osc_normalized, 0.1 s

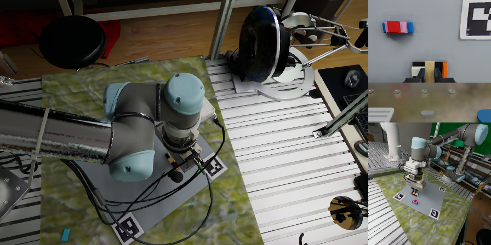R 584 3 39, 0 0 -100, 40 -92 0, 15. Camera 494 -272 812, 16 44 -88, 97 -22 7

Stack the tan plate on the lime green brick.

[-0.002, 0.008, -0.001, 0.000, 0.000, 0.000, 1.00]
